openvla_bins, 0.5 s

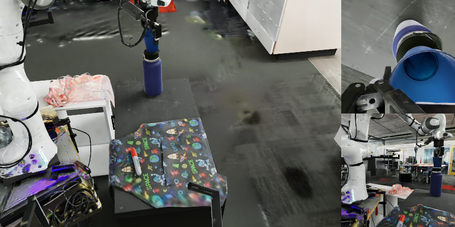R -84 -327 1380, 1 75 66, -51 -56 65, 74. Camera 952, -1 -75 -66

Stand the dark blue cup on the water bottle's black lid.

128 128 129 128 128 128 255
